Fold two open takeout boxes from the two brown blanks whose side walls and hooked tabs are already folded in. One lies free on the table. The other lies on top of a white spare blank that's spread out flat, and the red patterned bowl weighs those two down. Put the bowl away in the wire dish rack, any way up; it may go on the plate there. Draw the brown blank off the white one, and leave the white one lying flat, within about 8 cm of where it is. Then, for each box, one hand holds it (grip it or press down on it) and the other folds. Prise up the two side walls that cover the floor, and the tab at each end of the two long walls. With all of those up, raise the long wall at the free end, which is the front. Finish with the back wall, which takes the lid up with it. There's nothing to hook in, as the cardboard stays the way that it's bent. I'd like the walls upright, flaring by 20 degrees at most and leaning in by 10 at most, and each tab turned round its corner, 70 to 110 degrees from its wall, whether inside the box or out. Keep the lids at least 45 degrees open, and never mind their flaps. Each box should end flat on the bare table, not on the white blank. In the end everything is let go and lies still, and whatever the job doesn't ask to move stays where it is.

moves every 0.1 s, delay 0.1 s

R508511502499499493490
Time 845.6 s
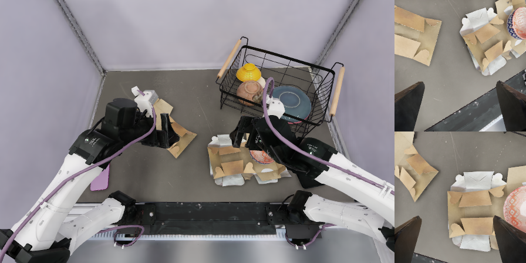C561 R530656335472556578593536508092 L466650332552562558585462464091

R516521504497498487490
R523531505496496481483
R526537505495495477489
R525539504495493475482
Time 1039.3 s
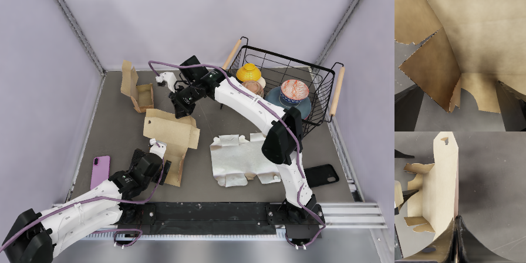C561 R469664358427568502526525593002 L443706325503571570592525471090

R495476483 L495505494496501503500
R495477483 L495505494496501503500
R495476483 L496505493496501503500
R495477483 L496505494497501503500
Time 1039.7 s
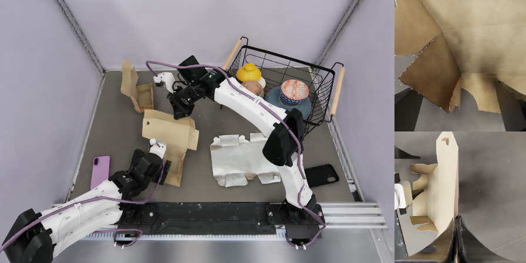C561 R468662356427569502526525593002 L443706325503571570592525471090

R495478484 L496505494497501503500
R496478484 L495505494496501503500
R496479485 L495505494496501503500
R496480487 L495505494496501503500
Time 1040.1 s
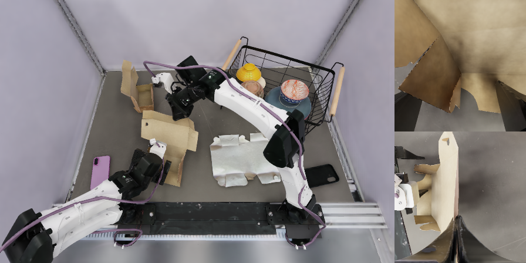C561 R467660353427569502526525593002 L443706325503571570592525471090

R497482489 L496505493496501503500
R497484491 L496505494497501503500
R497484492 L496505494497501503500
R497484492 L496505494496501503500
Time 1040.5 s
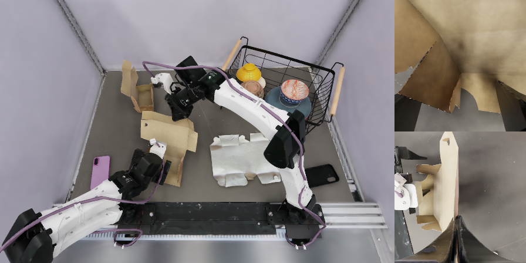C561 R467659352427569502526525593002 L443706325503571570592525471090

R498485492 L495505494496501503500
R499487496 L495505494496501503500
R500490500 L496505493496501503500
R500493504 L496505494497501503500
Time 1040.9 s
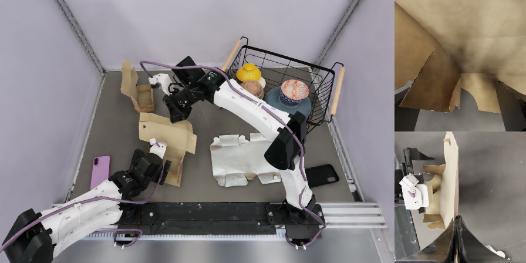C561 R466657349427569500526527593002 L443706325503571570592525471090

R501495506 L496505493497501503500
R500495505 L495505493496501503500
R499495505502500502499 L495505493496501503500
R499496504502499502499 L495505493496501503500
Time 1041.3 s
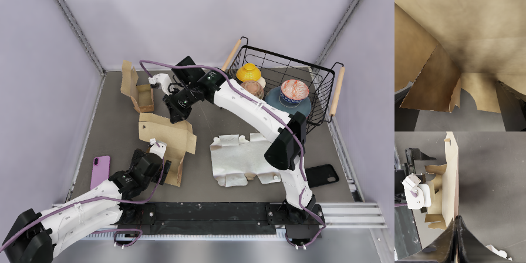C561 R466656349427569500527528592002 L443706325503571570592525471090

R499496503502499502499 L495505493496501503500
R499496504503500502499 L495505493496501503500
R499496504502500502499 L495505493496501503500
R499496504502500502499 L495505493496501503500
R499497504 L495504494497501503500
R499497503 L496504494497501503500
R499497503 L496504494497501503500
R499497503 L495504495497501503500
R499497503 L495504495497500503500
R499497503 L495504495497500503500
R499497503 L496504494497501503500
R499497503 L495504495497500503500
R498497503 L497495497497500503500
R498497503 L499486500497500503500
R498498503 L499479498497501503500
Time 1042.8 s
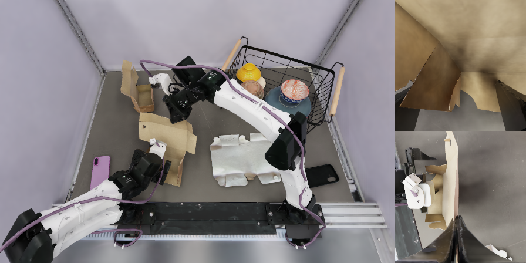C561 R466656349427568501527528592002 L443706324502572569592525471090

L499475498
R499511500499498498499 L501470500501505499500
R502522500496497495499 L505465504504509496500
R506535511495498493499 L509460508506515494500
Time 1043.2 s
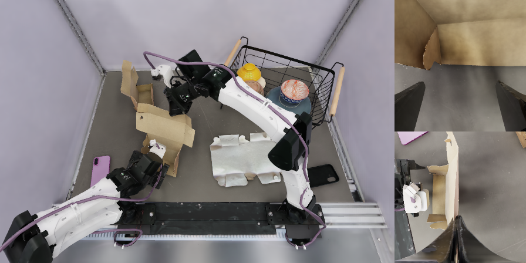C561 R466650353423563506527523593002 L439704319499579561590528465090

R508544520494498493499 L510461509505519494500
R508547522493497494499 L510466509505518495500
R505557522492496494499 L511468509504520496500
R503563519491495494499 L512468510505521495500
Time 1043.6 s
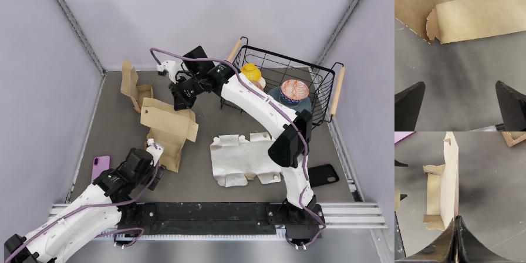C561 R470653361423563510529521593002 L439699317509581558585524453090

R501565517491494494499 L512465512506521494500
R501569515491494494499 L514463513507522493500
R502573514491495494499 L516463512508523493500
R502574512491495495499 L517463512508524493500
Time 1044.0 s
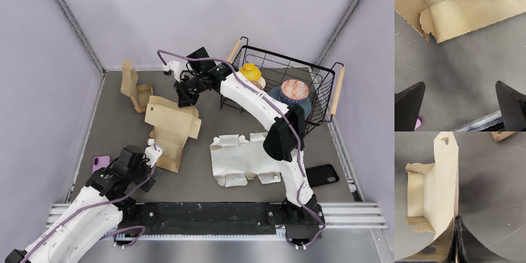C561 R472662370424564510529520593002 L439695316519584551577520439090

R501564502490495495499 L515467514510518494500
R501570499489494495499 L516467514510519494500
R501576497488494494499 L517467514509520495500
R501579497488495494499 L517466515508520495500
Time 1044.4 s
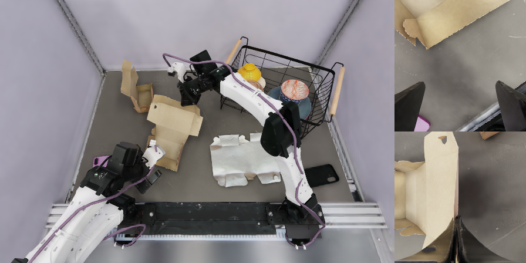C561 R473670377423563512529518594002 L440691314529584545566516426090

R502572492488495494499 L515469517509515495500
R503575490488496494499 L519472517509518495500
R503576489488495495499 L522472516508522494500
R501567488488495495499 L520471518509519494500
